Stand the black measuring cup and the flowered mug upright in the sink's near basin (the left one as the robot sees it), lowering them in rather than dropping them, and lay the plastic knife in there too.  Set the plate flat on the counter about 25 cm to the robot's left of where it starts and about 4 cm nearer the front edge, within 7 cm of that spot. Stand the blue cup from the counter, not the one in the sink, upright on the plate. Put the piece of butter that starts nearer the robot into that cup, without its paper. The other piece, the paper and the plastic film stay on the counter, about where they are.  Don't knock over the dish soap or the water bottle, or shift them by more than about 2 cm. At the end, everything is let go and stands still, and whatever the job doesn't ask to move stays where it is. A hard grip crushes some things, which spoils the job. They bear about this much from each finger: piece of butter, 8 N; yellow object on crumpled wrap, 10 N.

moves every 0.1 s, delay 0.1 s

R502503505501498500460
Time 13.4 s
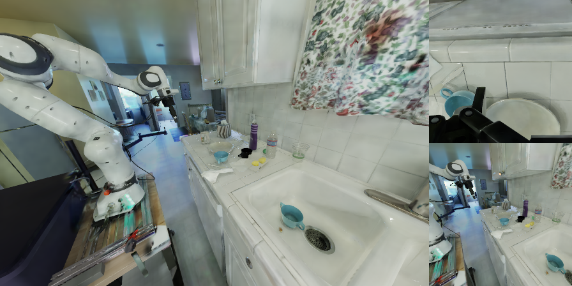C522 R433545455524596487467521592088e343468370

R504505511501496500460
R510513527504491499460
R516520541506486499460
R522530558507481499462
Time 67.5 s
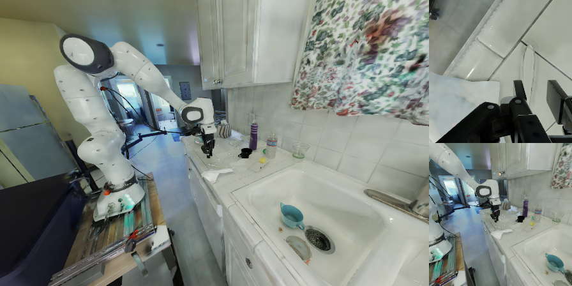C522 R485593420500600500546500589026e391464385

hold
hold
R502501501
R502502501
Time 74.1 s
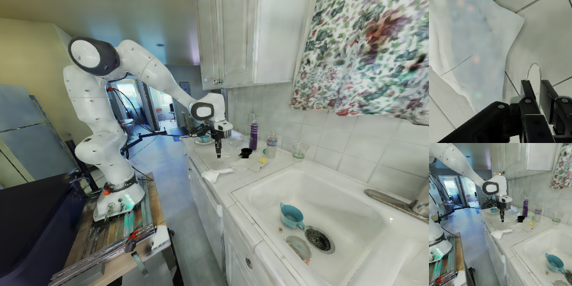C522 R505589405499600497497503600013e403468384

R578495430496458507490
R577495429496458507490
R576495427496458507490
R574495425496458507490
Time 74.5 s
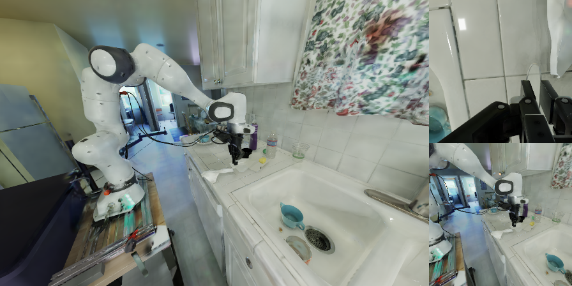C522 R526590385497600492456506590013e419476382

R572495423496458507490
R571496422496458506490
R570496421496458506490
R569496421496458506490
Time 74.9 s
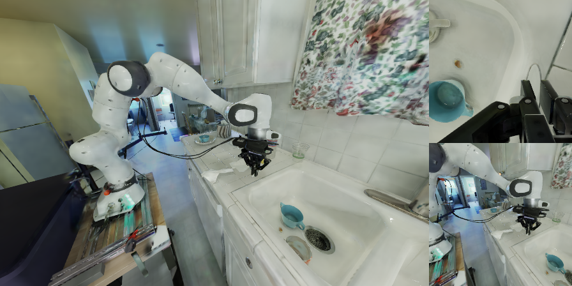C522 R545592362496599486423506564013e434489377

R567500425497460506490
R565503429497461505490
R554519447498469504490
R545532463499476503490
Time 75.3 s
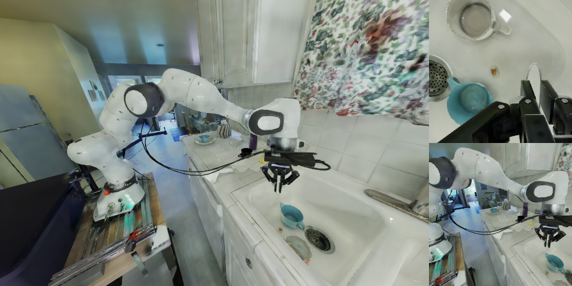C522 R561598341497598481405503531013e445507370

R530545485499485502490
R519553499499490501490
R512556507499494500490
R510555508499495498490
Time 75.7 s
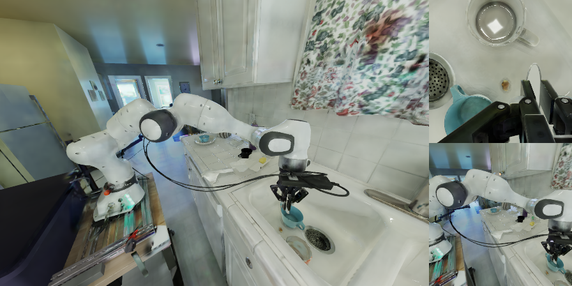C522 R565619339496598481402500520013e452525367

R508549503499497497490
R507545499499498497490
R505539493499499497490
R504535490
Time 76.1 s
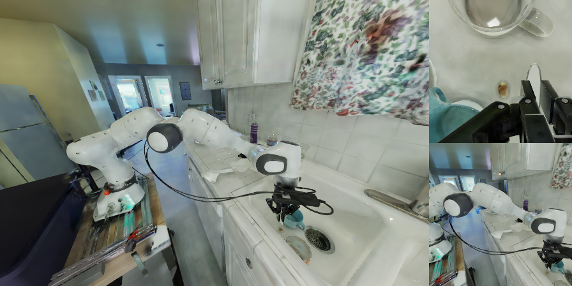C522 R564640342496598481402499518013e454535367

R506524489499500497490
R508516488499500497490
R510509489499500497490
R512506489499499497490
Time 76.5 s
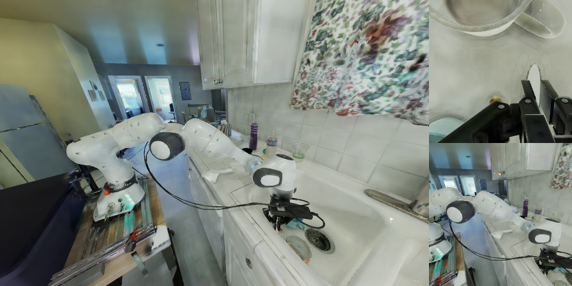C522 R562652341496598481402499518013e454541367

R512504490498499497490
R513503490498499497490
R513497491498499497490
R514491491499499497490
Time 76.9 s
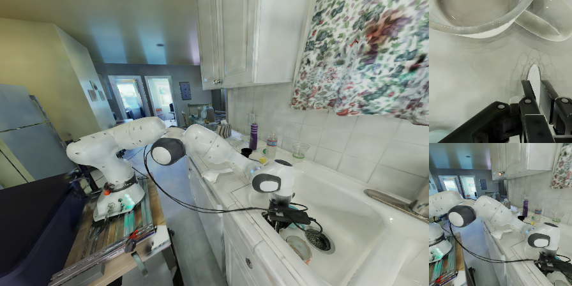C522 R561657341496598481402499518013e454546367

R513487491499499497490
R513485491499499497490
R512485491
R512485492
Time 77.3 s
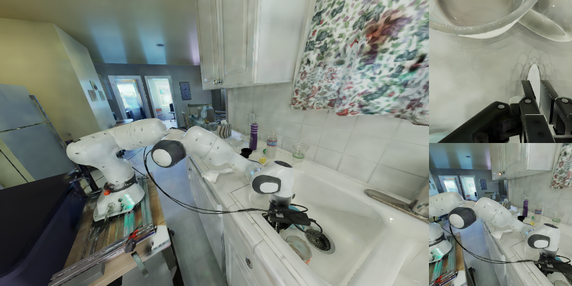C522 R562657341497598481402500518013e454547367

R510487493
R506491495
R502496498
hold
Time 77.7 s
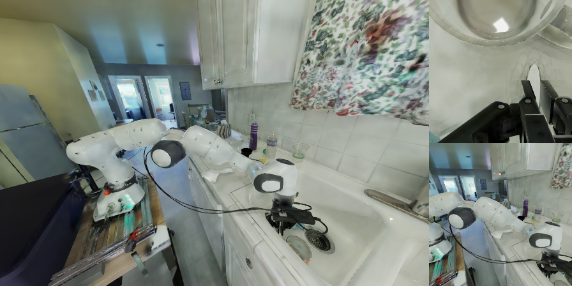C522 R565654339500598480402503518013e454547366

R498501501
R497501501
R498500501
R498499501
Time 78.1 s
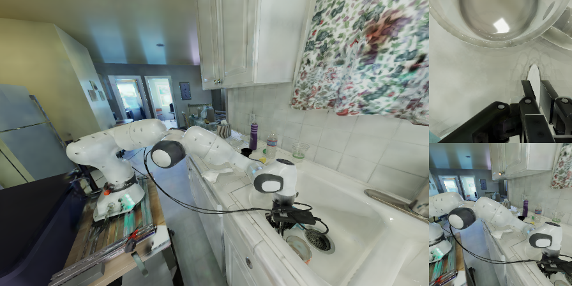C522 R565654339499598480401503517013e454547366

R498499501
R498499501
R498499501
R498499501
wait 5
R499499500500501500514
R499499500500501500513
R499499500500501500513
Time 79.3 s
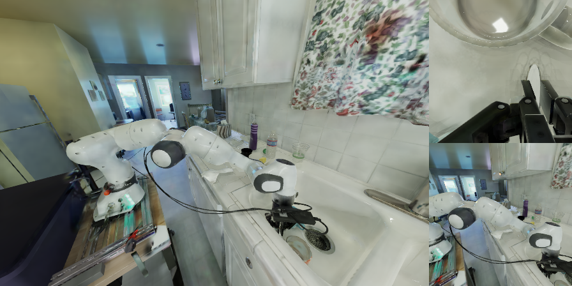C522 R565654339499598480401502517021e454547366

R499499500500501500505
hold
hold
hold
hold
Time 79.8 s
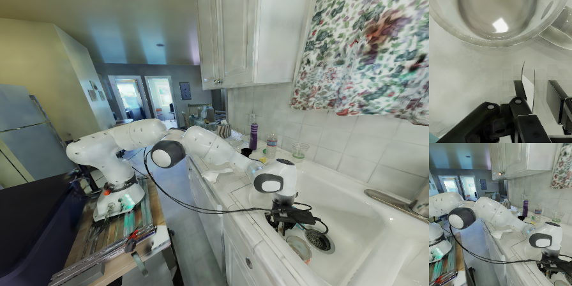C522 R565654339499598480401502517026e454547366

hold
hold
hold
R501494500
